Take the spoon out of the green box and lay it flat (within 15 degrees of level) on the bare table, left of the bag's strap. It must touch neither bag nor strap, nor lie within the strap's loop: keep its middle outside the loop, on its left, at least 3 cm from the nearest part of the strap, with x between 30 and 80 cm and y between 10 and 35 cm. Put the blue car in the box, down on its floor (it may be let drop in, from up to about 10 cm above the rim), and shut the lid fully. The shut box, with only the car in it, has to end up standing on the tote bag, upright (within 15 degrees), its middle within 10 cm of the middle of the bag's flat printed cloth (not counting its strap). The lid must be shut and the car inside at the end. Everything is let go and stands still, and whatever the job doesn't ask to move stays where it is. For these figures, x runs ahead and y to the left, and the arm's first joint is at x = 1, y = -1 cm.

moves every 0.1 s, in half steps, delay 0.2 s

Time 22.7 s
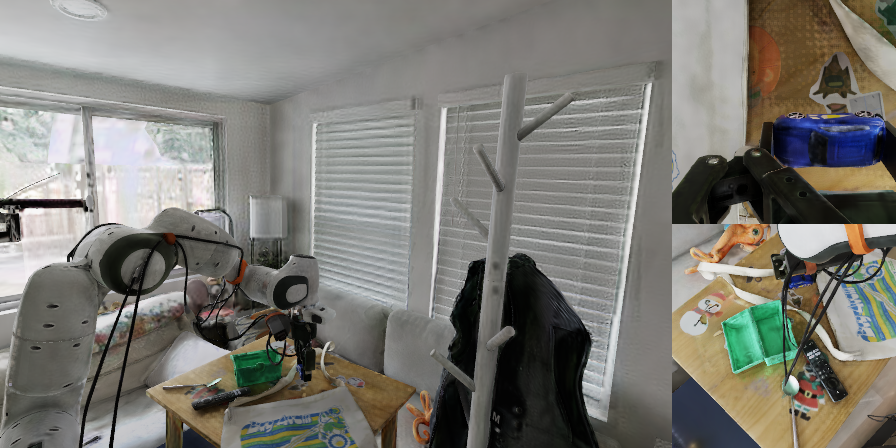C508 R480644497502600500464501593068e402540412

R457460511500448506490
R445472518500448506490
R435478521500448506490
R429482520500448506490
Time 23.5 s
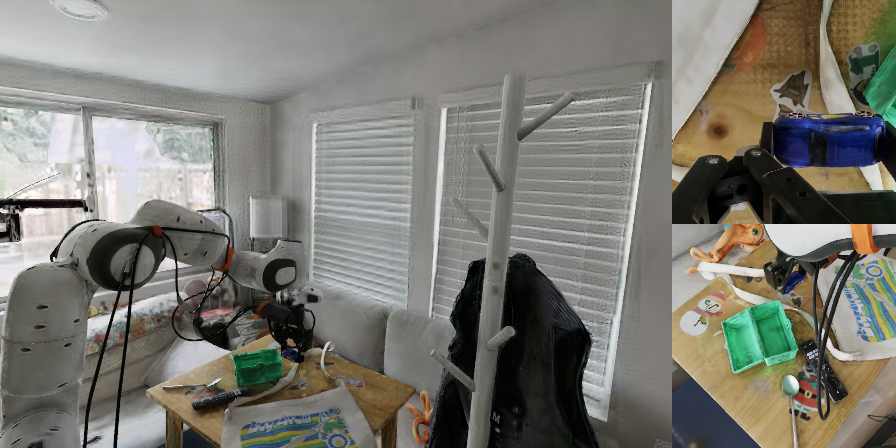C508 R469636503502600500420502559068e397538411

R423486513499448504490
R423486513499448504490
R422486511501448504490
R424486511501448504490
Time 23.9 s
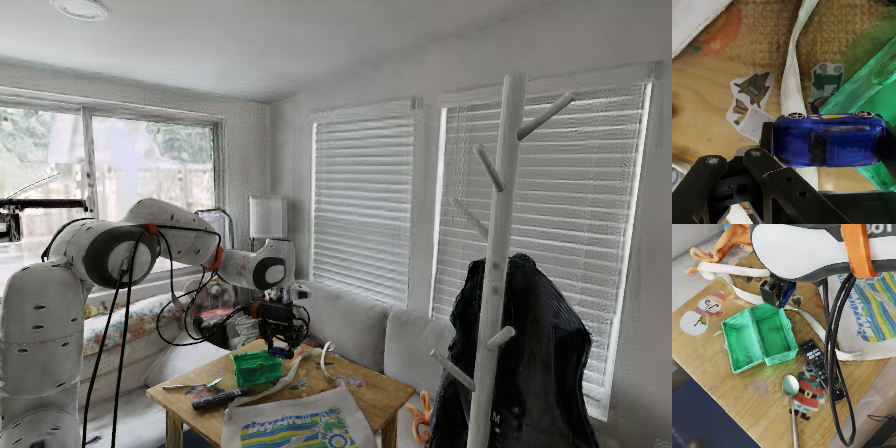C508 R461636506502600499408502539068e395538410

R425486513501448504490
R431488511501450504490
R437488512501456504490
R446490508501464504490
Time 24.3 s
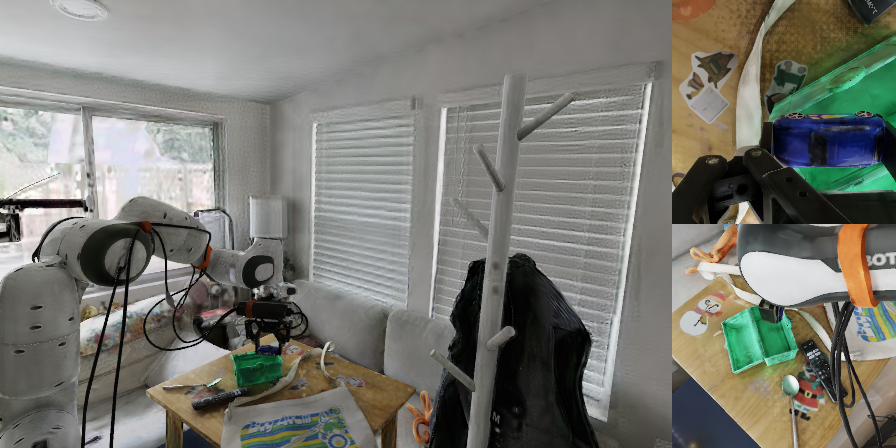C508 R452636509502600499401502513068e392537410

R460498504501472504490
R471504499503478503490
R479508497503484503490
R483508498503486503490
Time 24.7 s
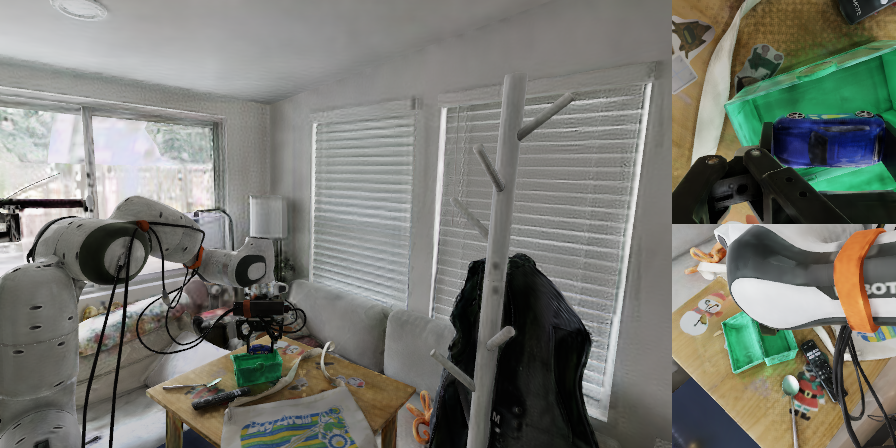C508 R446637511501600498400501494068e390537410

R484508502503488503490
R484508504505488503490
R485508506505490503490
R485504506505494503490
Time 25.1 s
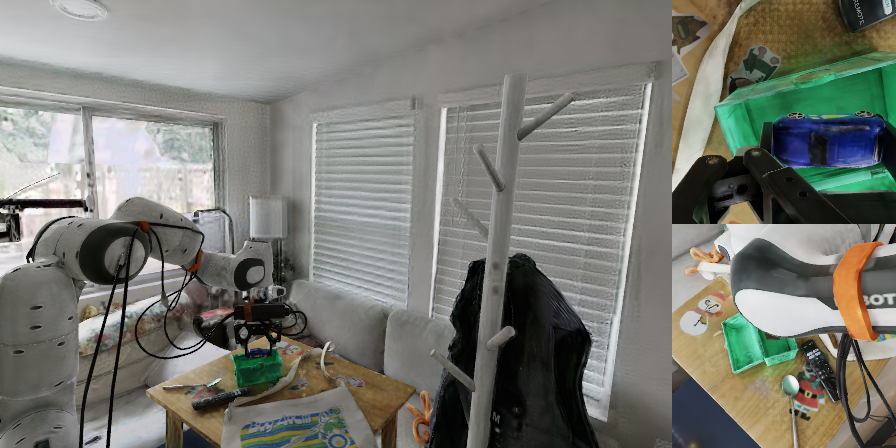C508 R445639510501600498401501487068e390537410

R485498508503496503490
R487494507
R487494507
R489494507
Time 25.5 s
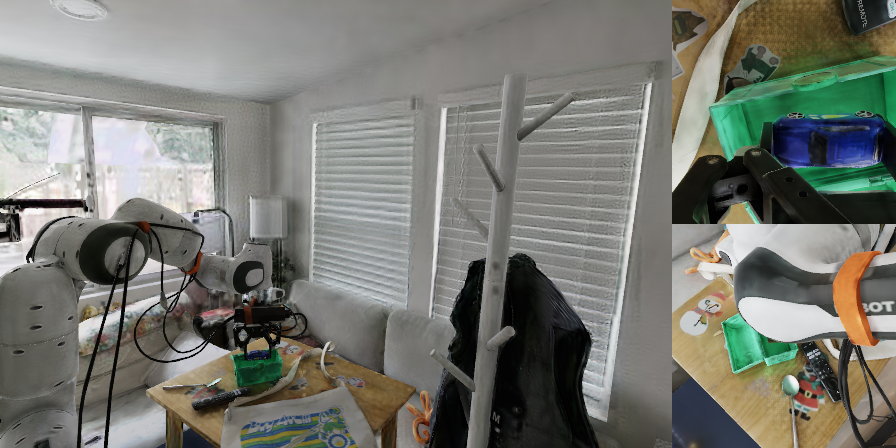C508 R444641510501600498401501484068e390537410

R489494507
R489494507
R493494506
R497494503
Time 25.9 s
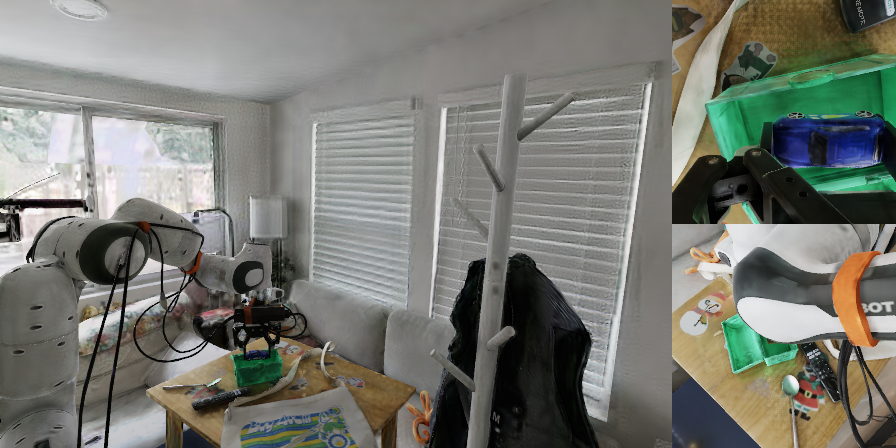C508 R444641510500600499401500483068e390537410

R499494502
R500494500
R502494500
hold
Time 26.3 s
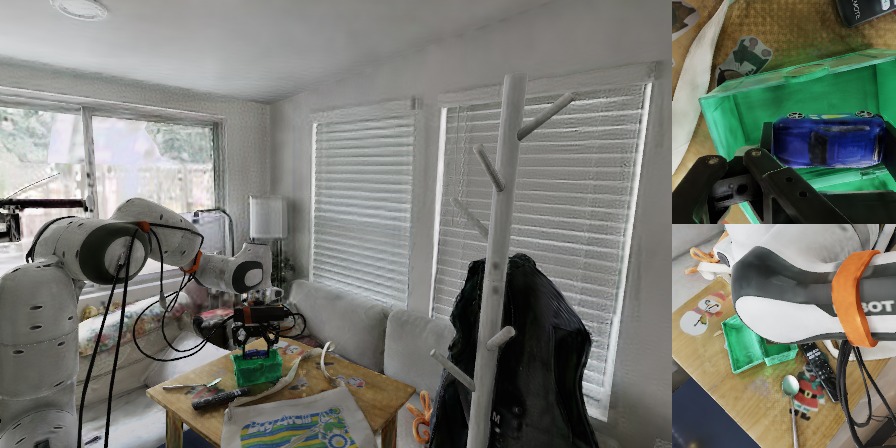C508 R443641511500600499401499483068e390537410

hold
hold
hold
hold
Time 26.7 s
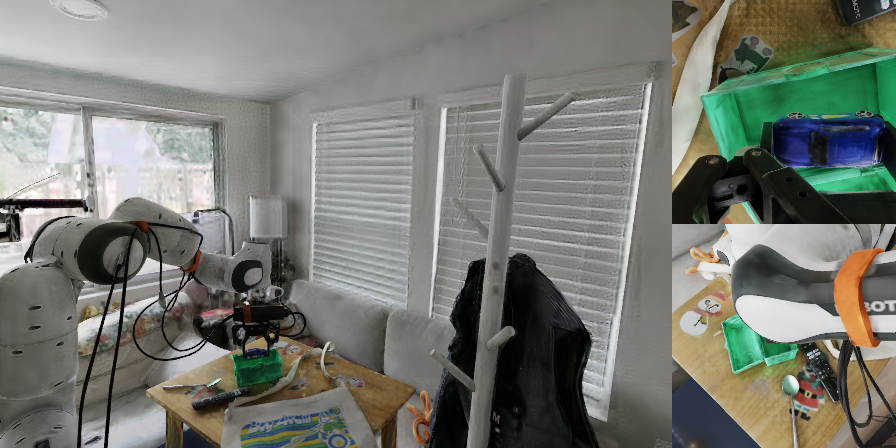C508 R443640511500600500401500483068e390537410

R500502498500500500514
R500502498500500500512
R500502498500500500512
R500502498500500500507
R500502498
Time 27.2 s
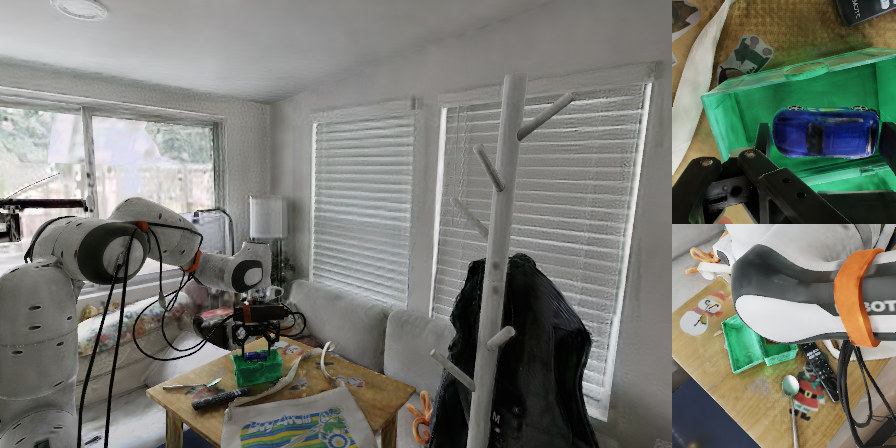C508 R443640511500600500401500483080e390537410

R500502498
R500502498
R500502498
R500502498
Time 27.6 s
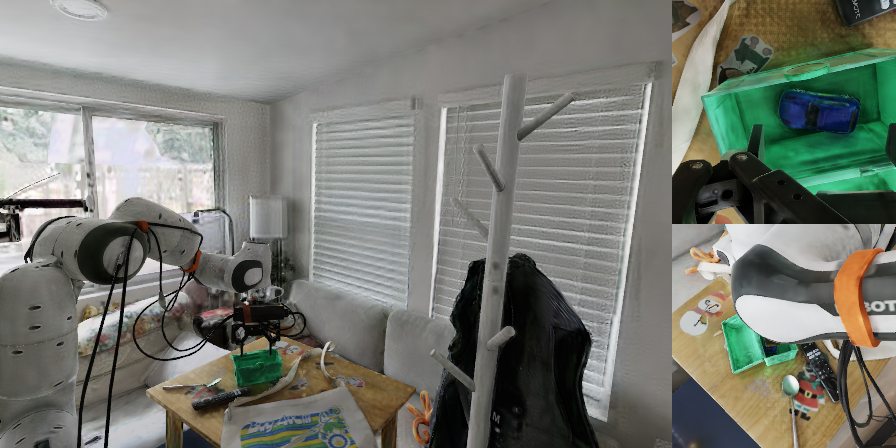C508 R443640511500600500401500483080e389537409

R500502498
R500502498
R475490490500490500500
R449478484500480500500
R431468478500474500500
R426480476500474498500
R431496472498476499500
R443510471498480499500
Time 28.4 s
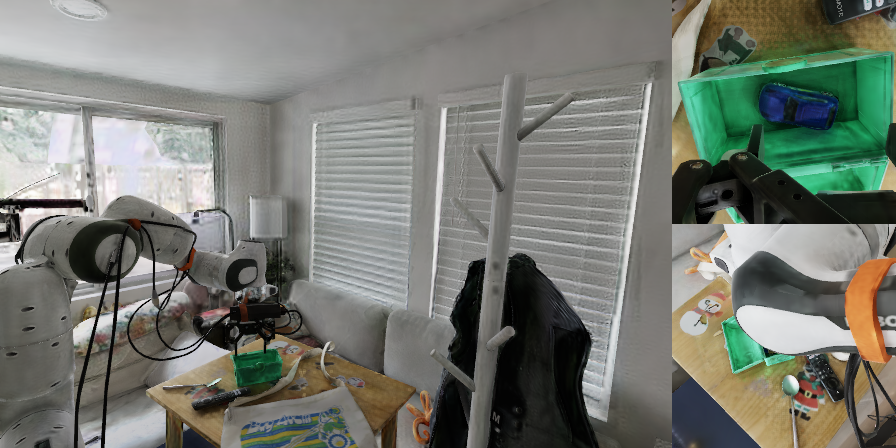C508 R437638510499600501403499474080e387536407

R457516476498484499500
R476520486500490498500
R488520495
R494520500
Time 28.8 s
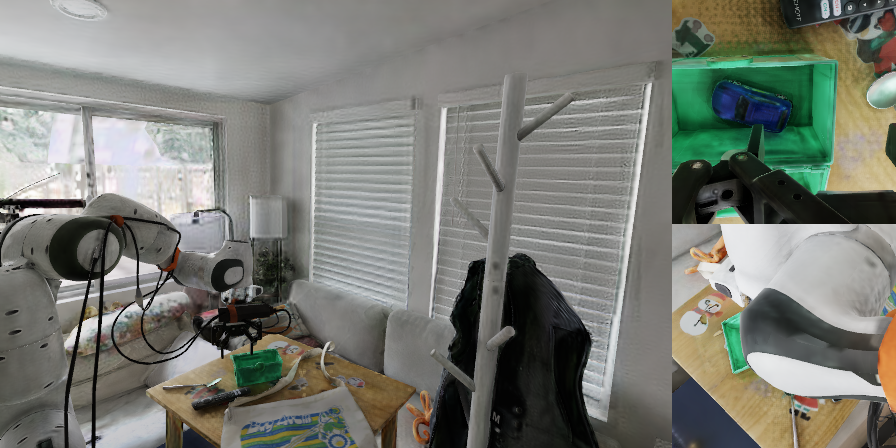C508 R429639506499600499407499464080e382535404

R497520503
R497518505
R498520507
R498518509
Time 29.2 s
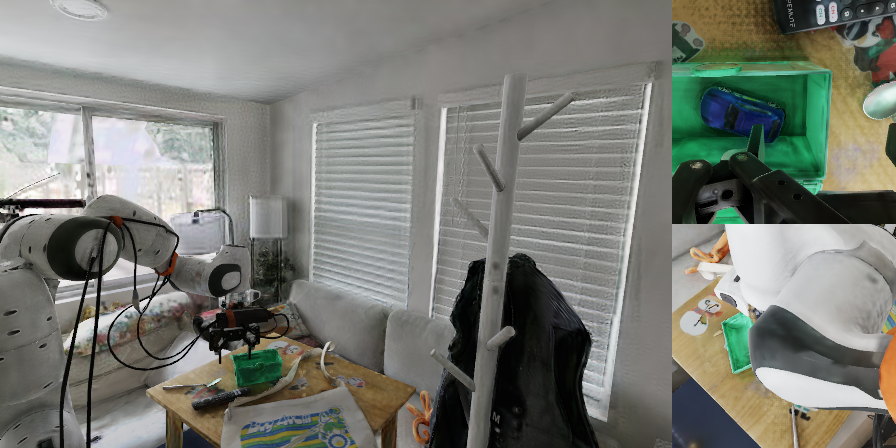C508 R428642505499600499407499464080e381535404

R498514509
R499508511
R499506513
R499504513
